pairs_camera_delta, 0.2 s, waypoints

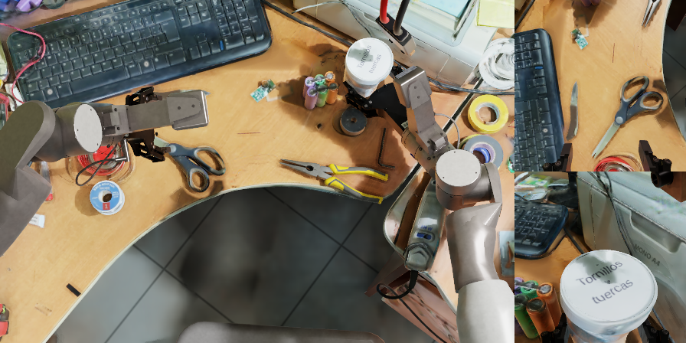R 191 -162 1308, -47 -68 57, 86 -49 13, 70. L -149 -71 1149, 35 -6 94, 16 99 0, 70. Camera 1264, 0 -26 -97

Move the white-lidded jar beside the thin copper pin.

R: position x=-1 y=-2 z=+2 rotation rx=-0.1 ry=+0.1 rz=+0.4 grip=-40 | L: position x=+0 y=+0 z=+1 rotation rx=+0.0 ry=+0.0 rz=-0.1
